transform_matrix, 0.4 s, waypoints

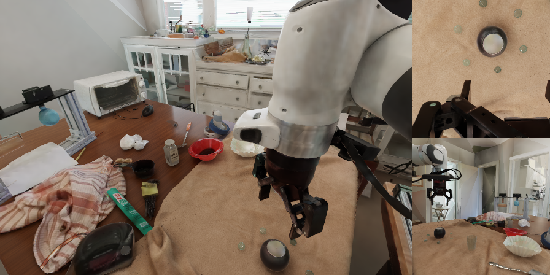R 406 250 198, 0 0 -100, -79 62 0, 87. Camera 387 525 529, 45 -72 -52, -86 -52 -3
matrix: -0.616 -0.788 0.002 0.406 -0.788 0.616 -0.001 0.250 -0.001 -0.002 -1.000 0.198; gripper: 0.087

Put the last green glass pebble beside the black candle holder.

done
